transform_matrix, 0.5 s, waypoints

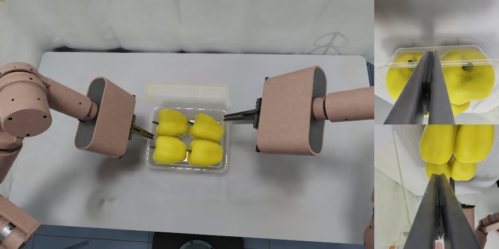R 462 -76 157, 10 69 -71, -99 15 0, 0. L 441 128 58, -4 -43 -90, 100 -9 -1, 0. Camera 292 -22 711, 27 7 -96, 5 -100 -6
right matrix: -0.108 -0.989 0.099 0.462 -0.706 0.146 0.692 -0.076 -0.699 0.005 -0.715 0.157; gripper: 0.000
left matrix: 0.079 0.996 -0.044 0.441 0.900 -0.090 -0.427 0.128 -0.429 -0.006 -0.903 0.058; gripper: 0.000

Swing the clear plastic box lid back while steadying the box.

right matrix: -0.148 -0.979 0.140 0.484 -0.700 0.204 0.684 -0.076 -0.698 0.004 -0.716 0.164
left matrix: 0.067 0.997 -0.039 0.441 0.903 -0.078 -0.422 0.129 -0.424 -0.007 -0.906 0.058
